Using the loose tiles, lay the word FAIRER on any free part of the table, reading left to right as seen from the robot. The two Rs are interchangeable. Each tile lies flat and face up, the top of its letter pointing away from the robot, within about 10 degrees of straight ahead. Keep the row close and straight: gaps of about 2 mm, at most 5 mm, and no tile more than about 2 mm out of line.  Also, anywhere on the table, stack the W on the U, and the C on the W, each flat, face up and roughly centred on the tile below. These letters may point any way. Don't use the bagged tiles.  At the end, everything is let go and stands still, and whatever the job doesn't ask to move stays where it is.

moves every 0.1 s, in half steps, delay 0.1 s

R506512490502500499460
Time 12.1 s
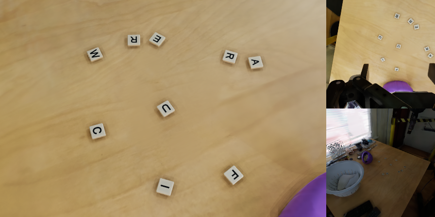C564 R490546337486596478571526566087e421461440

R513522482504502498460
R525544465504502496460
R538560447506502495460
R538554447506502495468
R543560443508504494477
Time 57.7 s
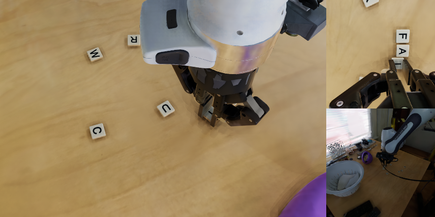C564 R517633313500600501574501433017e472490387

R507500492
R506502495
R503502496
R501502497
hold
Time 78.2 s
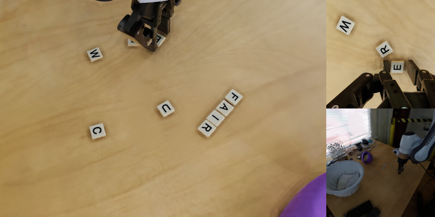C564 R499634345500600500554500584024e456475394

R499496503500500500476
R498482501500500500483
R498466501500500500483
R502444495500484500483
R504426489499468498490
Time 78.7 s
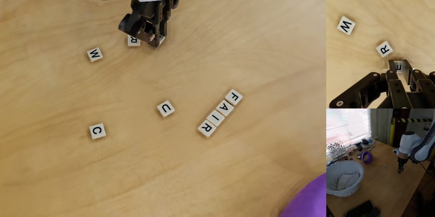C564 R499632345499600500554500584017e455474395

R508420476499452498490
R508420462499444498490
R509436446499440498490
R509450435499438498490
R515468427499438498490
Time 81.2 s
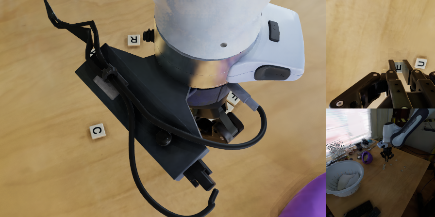C564 R509628306497600500431498572017e453488376

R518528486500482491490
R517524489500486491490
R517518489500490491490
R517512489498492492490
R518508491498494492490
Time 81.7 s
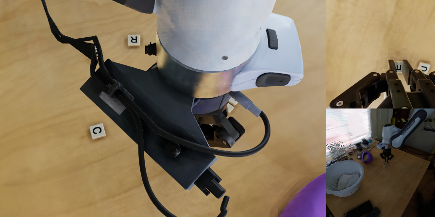C564 R509631305496600500427497569017e453490374

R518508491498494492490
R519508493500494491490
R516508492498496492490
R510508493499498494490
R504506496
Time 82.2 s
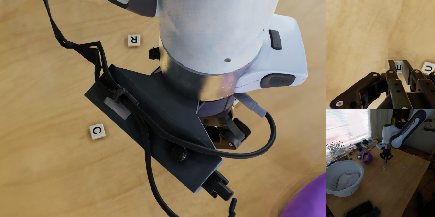C564 R511632304499600499426500567017e453490374

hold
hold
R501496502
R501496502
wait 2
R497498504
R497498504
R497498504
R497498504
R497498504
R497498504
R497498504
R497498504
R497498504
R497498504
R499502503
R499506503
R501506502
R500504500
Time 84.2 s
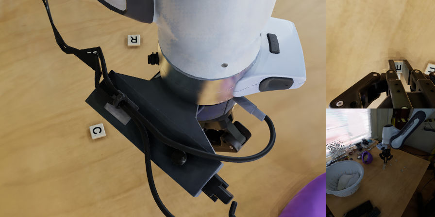C564 R511632304500600499426501567017e453491373

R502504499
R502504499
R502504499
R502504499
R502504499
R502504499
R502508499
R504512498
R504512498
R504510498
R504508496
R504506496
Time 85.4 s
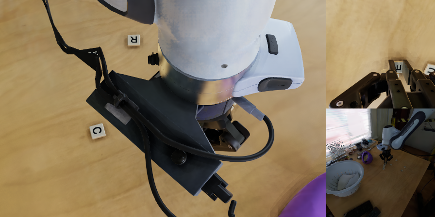C564 R511633305500600500425500567017e453492373

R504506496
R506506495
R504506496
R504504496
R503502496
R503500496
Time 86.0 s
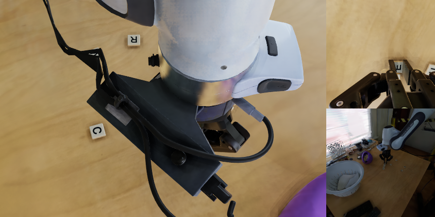C564 R511634305500600500426501567017e453492372

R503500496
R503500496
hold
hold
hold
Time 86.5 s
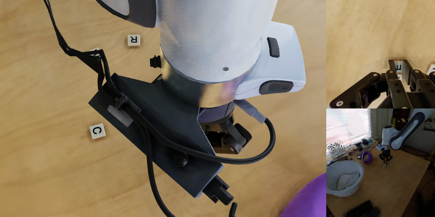C564 R512634304501600499426501567017e454492372

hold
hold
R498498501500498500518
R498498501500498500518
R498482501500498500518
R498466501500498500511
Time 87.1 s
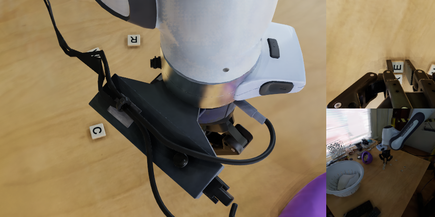C564 R512634304501600499426501567034e453491373

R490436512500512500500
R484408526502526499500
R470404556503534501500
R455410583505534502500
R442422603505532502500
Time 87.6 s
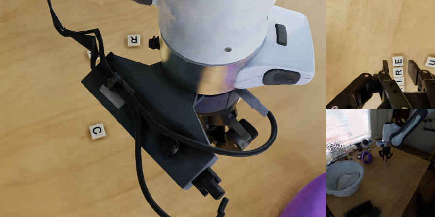C564 R511623306502600497437503577036e451485378

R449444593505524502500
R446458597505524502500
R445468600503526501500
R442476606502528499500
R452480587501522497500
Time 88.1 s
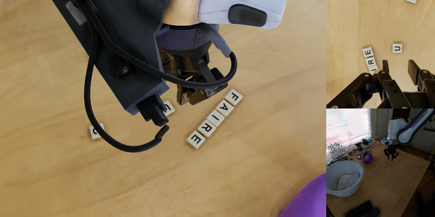C564 R503618320500600500449500586036e448476389

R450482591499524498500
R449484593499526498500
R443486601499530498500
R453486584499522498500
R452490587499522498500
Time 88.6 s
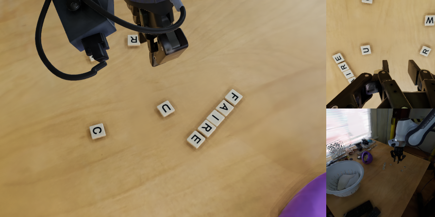C564 R495618333500600500463500593036e445470397

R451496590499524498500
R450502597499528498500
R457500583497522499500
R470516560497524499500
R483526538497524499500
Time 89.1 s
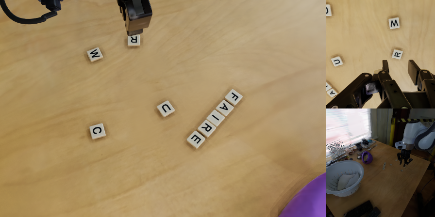C564 R489620344500600500475499597036e444467402

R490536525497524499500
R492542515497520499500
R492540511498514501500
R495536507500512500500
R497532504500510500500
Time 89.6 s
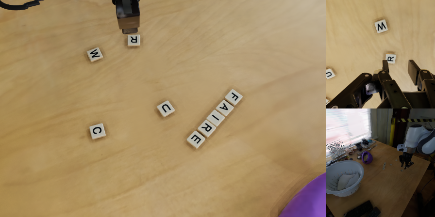C564 R489625346500600500488500599036e445469400

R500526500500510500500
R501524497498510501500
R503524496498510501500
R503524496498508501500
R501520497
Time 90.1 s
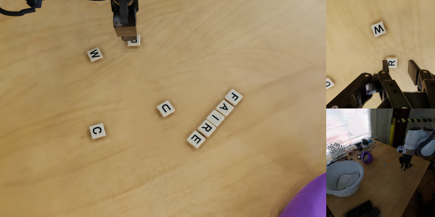C564 R489629346500600500496500600036e447471396

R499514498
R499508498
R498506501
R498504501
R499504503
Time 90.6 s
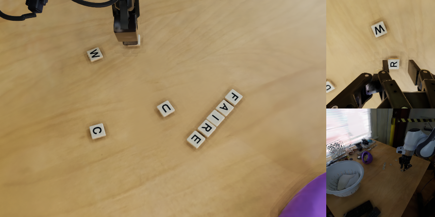C564 R489630346500600500497500600036e448472395

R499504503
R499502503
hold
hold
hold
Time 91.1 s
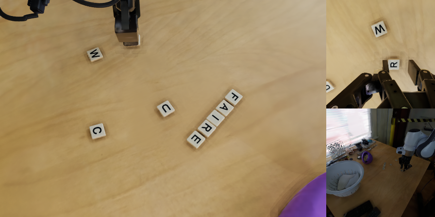C564 R489631346500600499496501600036e448472394

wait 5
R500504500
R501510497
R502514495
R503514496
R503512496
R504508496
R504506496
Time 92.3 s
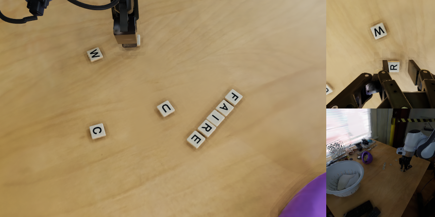C564 R489632346500600499496501600036e448473394

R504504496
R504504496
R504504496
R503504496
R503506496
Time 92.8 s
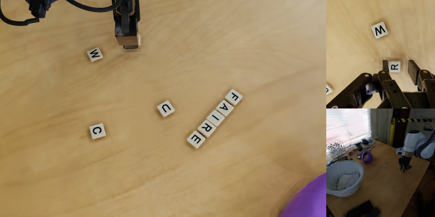C564 R489633345500600499496501600036e449473393

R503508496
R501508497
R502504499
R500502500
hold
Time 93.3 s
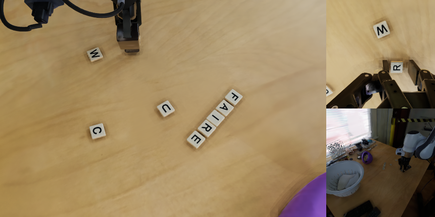C564 R490634345500600500496500600036e450474392

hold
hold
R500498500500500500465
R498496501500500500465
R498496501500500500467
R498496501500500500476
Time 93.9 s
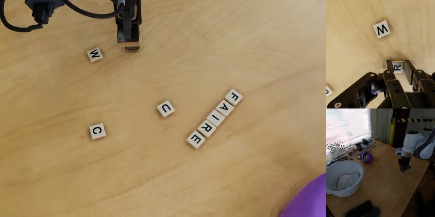C564 R490634345500600500496500600017e449474392

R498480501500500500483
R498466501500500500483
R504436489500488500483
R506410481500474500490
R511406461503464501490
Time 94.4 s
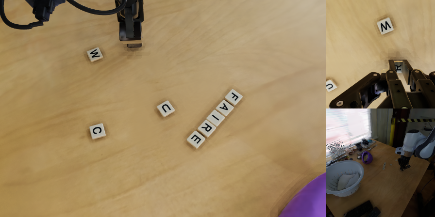C564 R492628342501600498490503599017e448472394

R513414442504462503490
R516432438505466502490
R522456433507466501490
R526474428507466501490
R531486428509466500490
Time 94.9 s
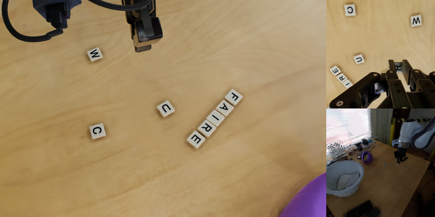C564 R495616328500600495470505595017e445470396

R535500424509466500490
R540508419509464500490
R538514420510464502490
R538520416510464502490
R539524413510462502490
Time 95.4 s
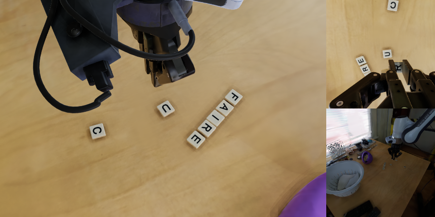C564 R500616315500600496454504589017e447475389

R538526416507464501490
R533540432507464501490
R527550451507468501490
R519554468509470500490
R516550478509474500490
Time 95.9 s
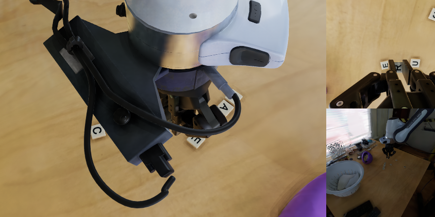C564 R505623303500600496438503578017e449484379

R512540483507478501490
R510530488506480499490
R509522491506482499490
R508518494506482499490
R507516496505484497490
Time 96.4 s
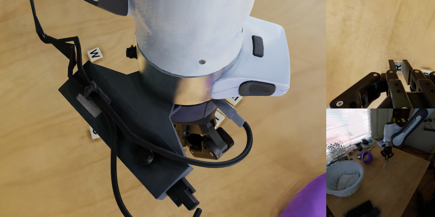C564 R506629301500600497431502573017e451489374

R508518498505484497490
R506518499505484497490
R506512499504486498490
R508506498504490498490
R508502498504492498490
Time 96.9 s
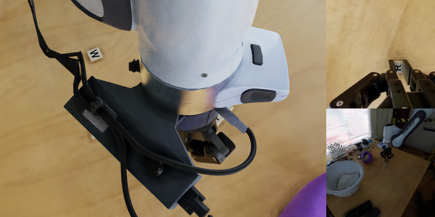C564 R506632301499600498427501569017e451491372

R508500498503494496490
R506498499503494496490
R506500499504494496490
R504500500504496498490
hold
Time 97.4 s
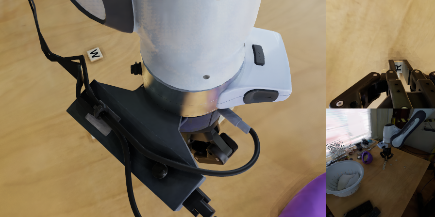C564 R507632300500600498426501567017e451491372

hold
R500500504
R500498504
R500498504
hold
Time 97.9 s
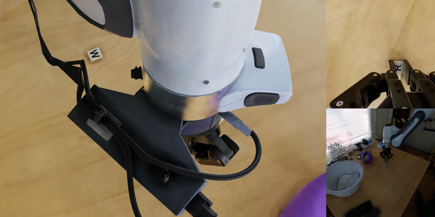C564 R507632300500600499425501567017e450492371

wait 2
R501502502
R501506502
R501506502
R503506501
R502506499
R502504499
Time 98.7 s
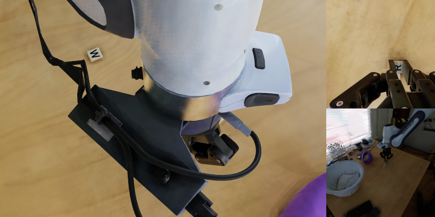C564 R507633301500600500425500567017e450492371

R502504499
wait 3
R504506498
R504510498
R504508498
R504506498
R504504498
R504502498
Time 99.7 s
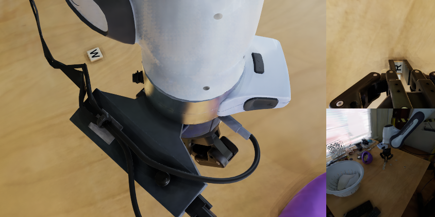C564 R507634301500600500425500567017e451493370

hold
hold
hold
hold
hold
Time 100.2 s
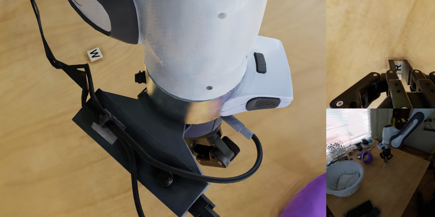C564 R508634300500600500425500567017e451493370

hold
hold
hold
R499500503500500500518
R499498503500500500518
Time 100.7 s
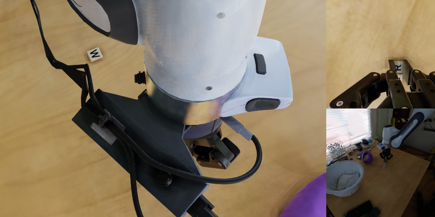C564 R508634300500600499426500567017e451493371

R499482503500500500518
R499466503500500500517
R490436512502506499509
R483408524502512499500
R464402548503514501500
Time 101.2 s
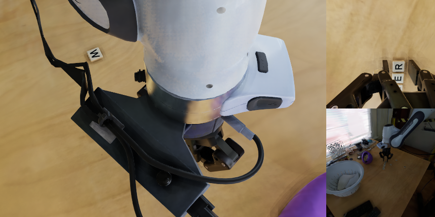C564 R508629299502600498428503570035e450489374

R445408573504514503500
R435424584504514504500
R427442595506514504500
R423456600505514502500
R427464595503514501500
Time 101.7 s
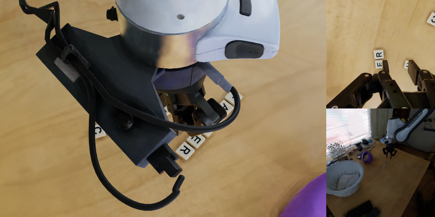C564 R500619310501600499435501576035e446479383

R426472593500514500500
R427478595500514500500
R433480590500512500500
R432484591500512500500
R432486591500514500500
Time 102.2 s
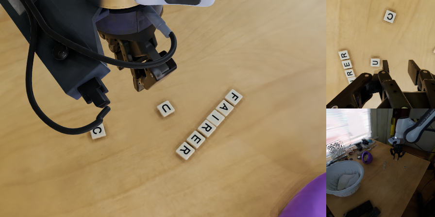C564 R489618324501600500441500581035e442472393

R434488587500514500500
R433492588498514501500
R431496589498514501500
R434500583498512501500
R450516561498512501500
